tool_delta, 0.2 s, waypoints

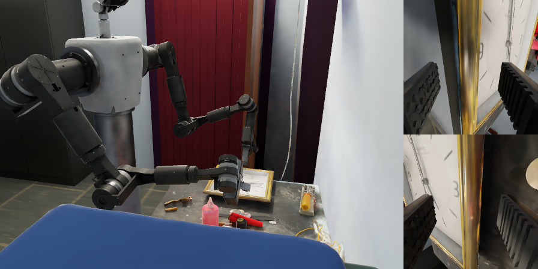R 130 615 1054, 18 75 64, -21 66 -72, 45. L 201 619 1344, -18 69 -70, -18 -73 -66, 46. Camera 685, 0 34 94, 100 0 0

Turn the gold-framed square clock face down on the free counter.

R499499508499499500498 L499499507500500500498
